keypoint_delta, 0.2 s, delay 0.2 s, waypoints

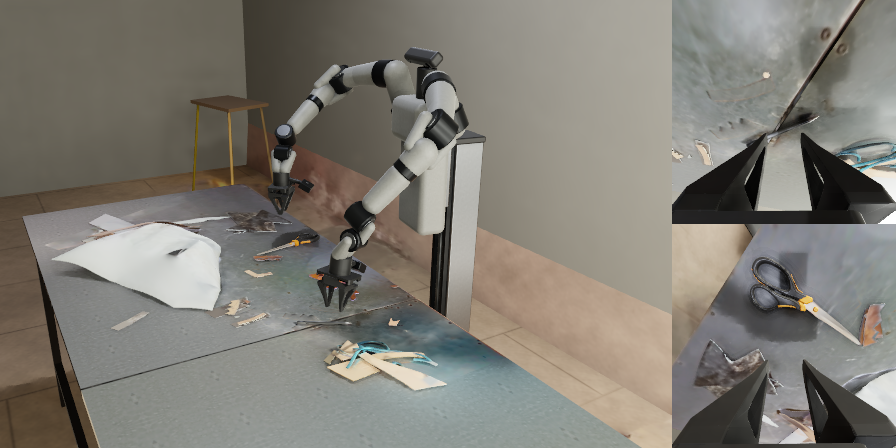R -183 717 2109, 0 100 1, -25 1 -97, 41. L -3 782 1526, -13 99 -10, 84 5 -54, 40. Camera 829, 0 34 94, 100 0 0

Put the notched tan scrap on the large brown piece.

R500500501501500502499500494 L606501482533500524515505510
